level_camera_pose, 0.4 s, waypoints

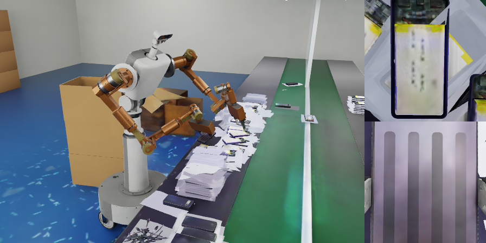R 158 796 1923, 34 81 47, 80 2 -60, 64. L 379 733 1950, 34 94 9, 28 -1 -96, 84. Base. Camera 896, 0 34 94, 100 0 0
R540699731534581547580502440064 L595683737534594509528499404084 B500500500

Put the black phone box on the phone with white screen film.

R533709734524591535584499446047
